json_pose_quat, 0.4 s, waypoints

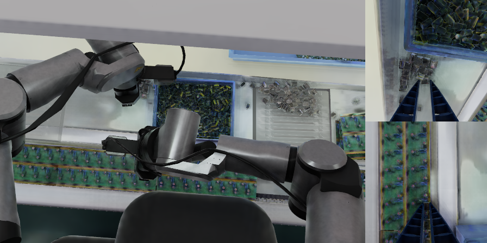R 259 96 7, 0 35 -94, 100 0 0, 9. L 419 143 18, 0 0 -100, -98 -20 0, 18. Camera 129 -16 1127, 20 2 -98, 8 -100 0
{"right": {"position": [0.259, 0.096, 0.007], "rotation": [0.125, -0.695, -0.697, -0.127], "gripper": 0.009}, "left": {"position": [0.419, 0.143, 0.018], "rotation": [0.002, 0.773, -0.634, 0.002], "gripper": 0.018}}

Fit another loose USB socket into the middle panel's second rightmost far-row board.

{"right": {"rotation": [0.126, -0.695, -0.696, -0.127], "gripper": 0.000}, "left": {"position": [0.419, 0.143, 0.012], "rotation": [0.002, 0.770, -0.638, 0.004], "gripper": 0.017}}
